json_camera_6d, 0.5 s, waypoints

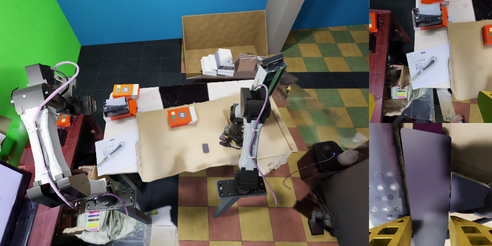R 268 89 1210, 1 52 85, 77 54 -34, 30. L -392 -55 763, -5 3 100, 99 -9 5, 93. Camera 1136, -2 -50 -86
{"right": {"position": [0.268, 0.089, 1.210], "rotation": [0.642, -0.657, 0.396, 0.767, 0.543, -0.343], "gripper": 0.030}, "left": {"position": [-0.392, -0.055, 0.763], "rotation": [-0.095, -0.995, 0.021, 0.994, -0.094, 0.053], "gripper": 0.093}}

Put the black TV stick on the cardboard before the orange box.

{"right": {"position": [0.269, 0.068, 1.177], "rotation": [0.644, -0.660, 0.387, 0.765, 0.546, -0.342], "gripper": 0.025}, "left": {"position": [-0.392, -0.055, 0.763], "rotation": [-0.095, -0.995, 0.021, 0.994, -0.094, 0.052], "gripper": 0.093}}
